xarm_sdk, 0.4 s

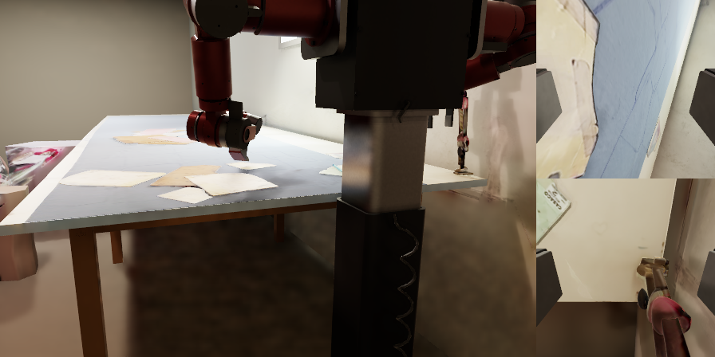R 298 -434 169, -3 -3 -100, 3 -100 3, 78. L 636 164 68, 76 -43 -49, 41 -28 87, 78. Camera -811 572 273, 92 -32 -21, -32 -95 0
right.set_servo_cartesian([298.0, -434.4, 169.0, 178.1, 1.5, 1.9])
right.set_gripper_position(850)
left.set_servo_cartesian([636.0, 163.6, 68.2, 119.5, -2.1, 59.3])
left.set_gripper_position(847)

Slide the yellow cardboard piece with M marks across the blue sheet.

right.set_gripper_position(837)
left.set_servo_cartesian([633.9, 151.5, 66.7, 118.5, -0.3, 58.8])
left.set_gripper_position(848)
